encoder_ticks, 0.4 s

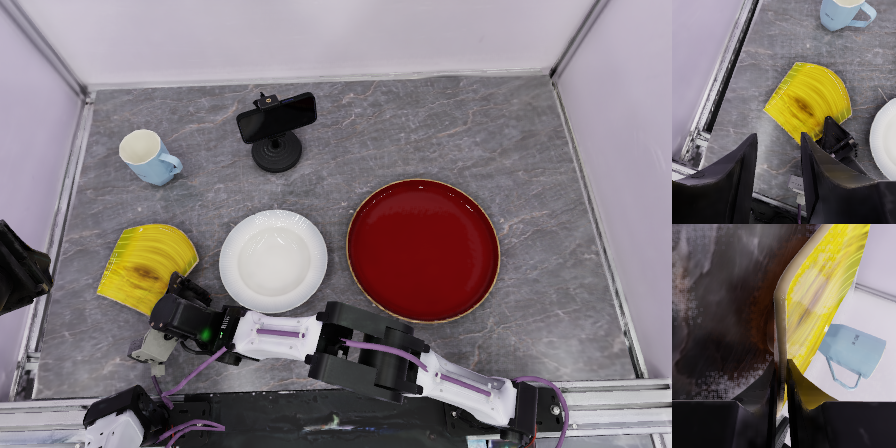R joints 73 145 102 9 17 -83, 255 289 21, 49 69 -54, 28 46 84, 6. L joints 21 47 73 -61 0 0, 202 381 305, 76 29 -59, 35 -94 -1, 33. Camera 11 -26 848, 39 0 -92, -3 -100 -1
2882,3697,3208,2152,2244,1101,6,2285,2585,2878,1355,2043,2050,33

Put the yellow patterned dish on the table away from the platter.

2882,3694,3207,2150,2230,1110,0,2285,2585,2878,1355,2043,2050,32
